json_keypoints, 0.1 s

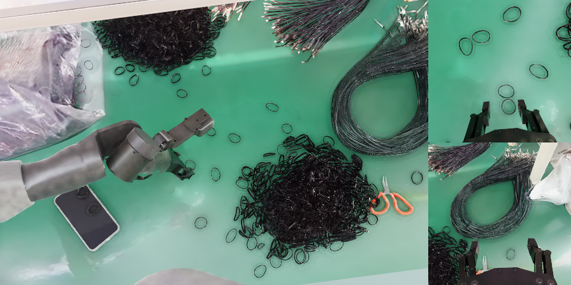R 471 -332 213, 78 20 -59, 26 -97 2, 72. L 354 188 40, 30 -18 -94, -52 -86 0, 43. Camera 123 37 896, 33 10 -94, 30 -95 0
{"right": {"points": [377.0, -355.9, 283.4, 459.0, -287.4, 211.9, 483.0, -376.6, 213.7]}, "left": {"points": [318.1, 209.9, 152.2, 337.7, 161.0, 39.9, 370.3, 214.8, 39.8]}}

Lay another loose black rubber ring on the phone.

{"left": {"points": [322.5, 202.2, 149.0, 342.7, 152.9, 36.9, 375.7, 207.5, 37.0]}}
